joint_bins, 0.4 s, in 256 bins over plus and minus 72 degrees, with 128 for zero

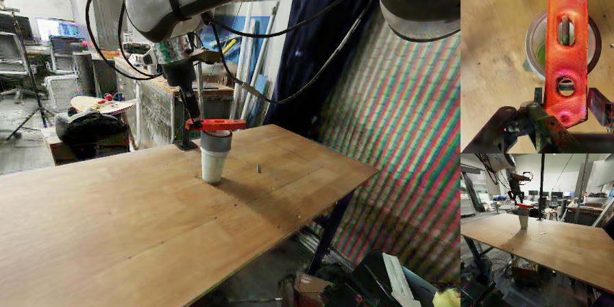R joints 9 32 7 -74 -19 94 -53, 663 86 196, -12 -32 -94, -95 32 1, 49. Camera 130 395 411, 69 -58 -45, -60 -79 11

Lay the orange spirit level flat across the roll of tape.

128 128 128 128 128 128 128 217
